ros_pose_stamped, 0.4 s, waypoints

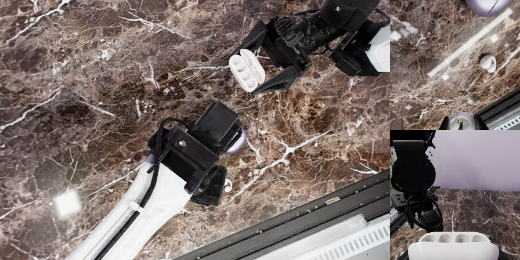R 299 -60 180, -16 99 0, 99 16 -2, 68. L 153 84 77, -18 -5 -98, -59 -80 15, 26. Camera 135 98 757, 18 -7 -98, -37 -93 0
right_pose: {position: {x: 0.2986, y: -0.0604, z: 0.1803}, orientation: {x: -0.464, y: -0.533, z: -0.452, w: 0.543}}
right_gripper: {position: 0.0681}
left_pose: {position: {x: 0.1529, y: 0.0840, z: 0.0766}, orientation: {x: 0.945, y: -0.315, z: -0.076, w: 0.053}}
left_gripper: {position: 0.0259}

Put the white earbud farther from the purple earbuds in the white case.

right_pose: {position: {x: 0.2985, y: -0.0604, z: 0.1802}, orientation: {x: -0.465, y: -0.533, z: -0.453, w: 0.543}}
right_gripper: {position: 0.0271}
left_pose: {position: {x: 0.1912, y: 0.0608, z: 0.1173}, orientation: {x: 0.906, y: -0.362, z: 0.059, w: 0.211}}
left_gripper: {position: 0.0221}
